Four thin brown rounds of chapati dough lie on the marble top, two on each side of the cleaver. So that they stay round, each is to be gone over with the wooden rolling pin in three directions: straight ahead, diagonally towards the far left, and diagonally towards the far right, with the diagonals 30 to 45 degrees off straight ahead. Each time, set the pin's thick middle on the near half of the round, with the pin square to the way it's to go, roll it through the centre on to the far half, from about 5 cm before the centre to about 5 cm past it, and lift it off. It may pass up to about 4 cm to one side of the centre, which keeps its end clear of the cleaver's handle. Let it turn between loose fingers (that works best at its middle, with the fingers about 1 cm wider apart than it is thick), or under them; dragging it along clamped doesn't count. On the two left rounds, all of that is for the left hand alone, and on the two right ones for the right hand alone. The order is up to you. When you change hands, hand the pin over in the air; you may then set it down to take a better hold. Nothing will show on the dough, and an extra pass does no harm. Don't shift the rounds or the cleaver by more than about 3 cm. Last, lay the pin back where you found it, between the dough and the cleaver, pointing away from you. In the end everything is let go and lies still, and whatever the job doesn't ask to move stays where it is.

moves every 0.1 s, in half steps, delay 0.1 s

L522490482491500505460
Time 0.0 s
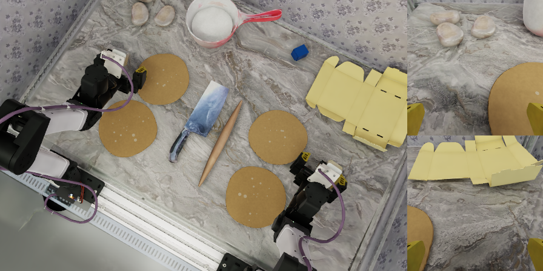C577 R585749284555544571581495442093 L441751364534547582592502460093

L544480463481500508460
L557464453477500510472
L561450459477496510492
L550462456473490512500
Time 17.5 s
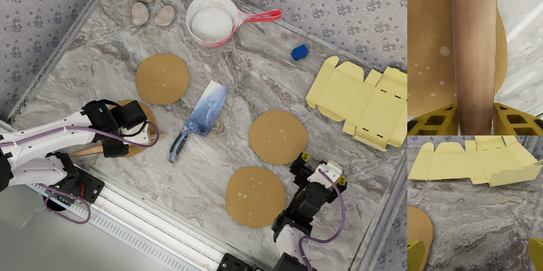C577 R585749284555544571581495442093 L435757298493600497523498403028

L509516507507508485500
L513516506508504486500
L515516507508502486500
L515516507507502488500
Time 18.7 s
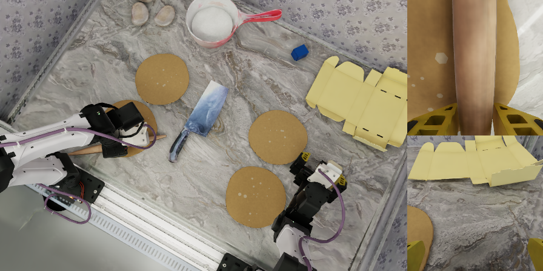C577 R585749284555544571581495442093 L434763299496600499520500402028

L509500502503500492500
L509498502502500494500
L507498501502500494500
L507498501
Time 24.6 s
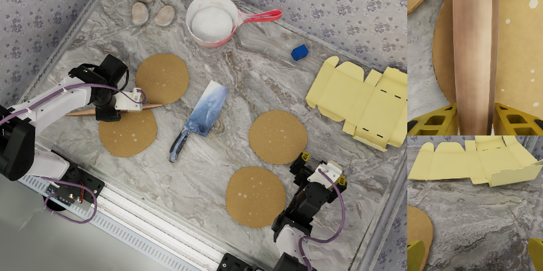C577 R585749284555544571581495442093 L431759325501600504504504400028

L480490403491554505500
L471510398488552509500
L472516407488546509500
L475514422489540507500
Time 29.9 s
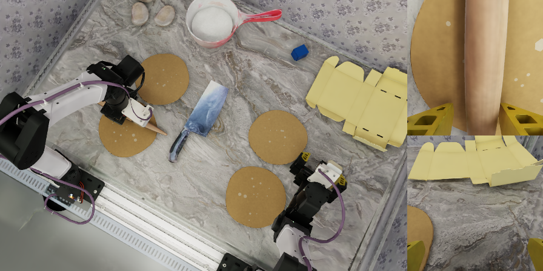C577 R585749284555544571581495442093 L437763325498600497455496411039

L518504529508500496500
L517502526508500496500
L515500522505500497500
L507500513
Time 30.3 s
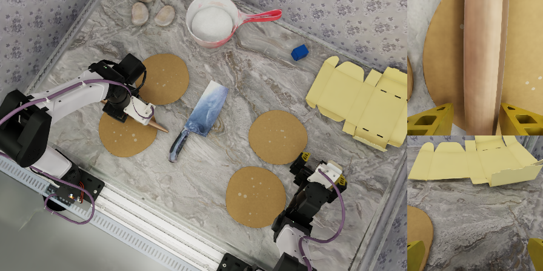C577 R585749284555544571581495442093 L439763328499600499455499411039

L501502506
L497502498
L494500495
L494500495
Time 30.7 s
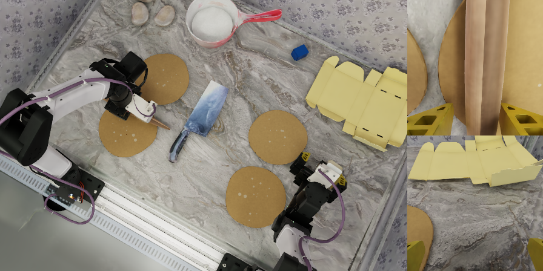C577 R585749284555544571581495442093 L440763329500600501455501411039

L494500495
L494500495
L494500495
L494500495
L495500496
L495500496
L495500496
L494500495
L495500496
L497500498
hold
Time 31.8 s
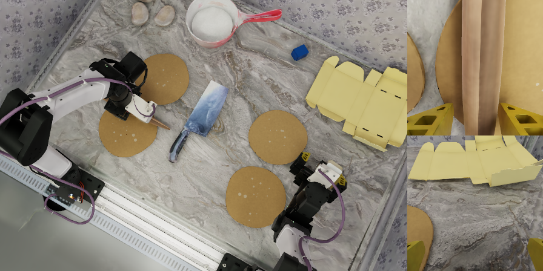C577 R585749284555544571581495442093 L440763329500600500455500411039

hold
hold
hold
L500500500502500501482
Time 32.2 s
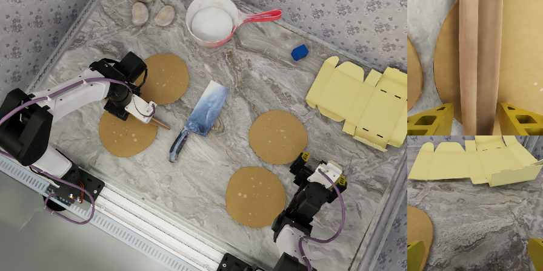C577 R585749284555544571581495442093 L440763329500600499455499411039

L500500500502500501482
L500500500502500501490
L502502501503500500494
L502500501501500498494
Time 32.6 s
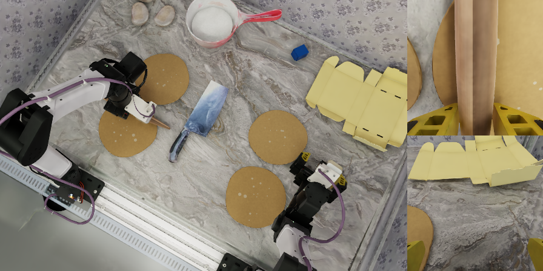C577 R585749284555544571581495442093 L440763329499600499455499411028

L502500501501500498494
L493480492501512498504
L485460483501524498500
L470456467501536498500
L458454457501542498500
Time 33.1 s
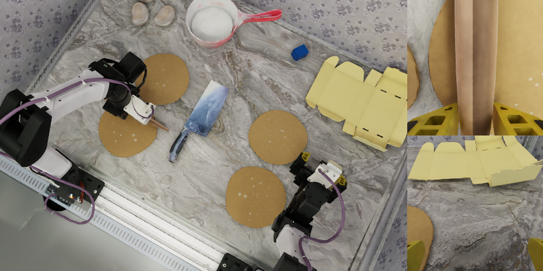C577 R585749284555544571581495442093 L439761328499600500450499413028

L445472444500546500500
L438490436498548503500
L441502439495548503500
L451506449498544503500
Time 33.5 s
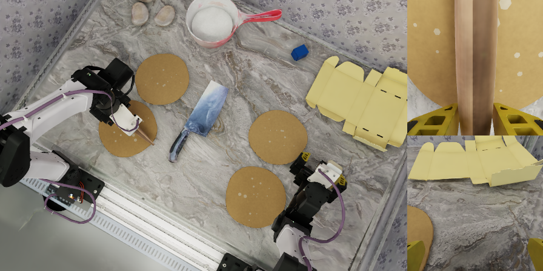C577 R585749284555544571581495442093 L431757320500600501431500428028

L461508459499538502500
L469512468500532500500
L477514477500524500500
L482514484501518498500
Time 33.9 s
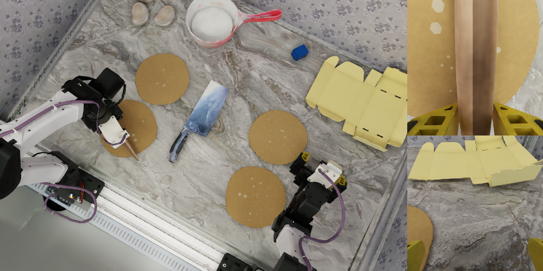C577 R585749284555544571581495442093 L427759315499600499421499438028

L487514490502516497500
L491512495504514495500
L494512498507514495500
L497512498507512495500
